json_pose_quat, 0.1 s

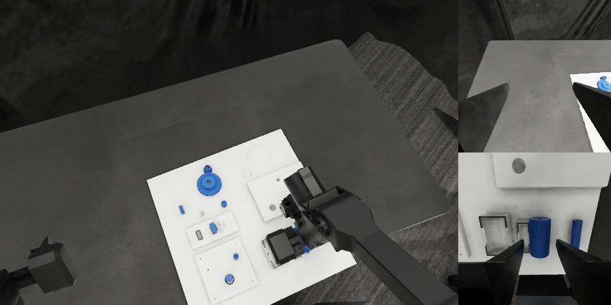R 240 -230 53, 6 0 -100, 3 -100 0, 43. L 353 248 281, 75 -1 -66, -2 -100 0, 86. Camera 169 -34 789, 40 -14 -90, -36 -93 -1
{"right": {"position": [0.240, -0.230, 0.053], "rotation": [0.001, -0.999, -0.016, -0.028], "gripper": 0.043}, "left": {"position": [0.353, 0.248, 0.281], "rotation": [0.003, 0.911, -0.009, 0.413], "gripper": 0.086}}

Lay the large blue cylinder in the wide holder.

{"right": {"position": [0.240, -0.229, 0.037], "rotation": [0.003, -0.999, -0.014, -0.029], "gripper": 0.044}}
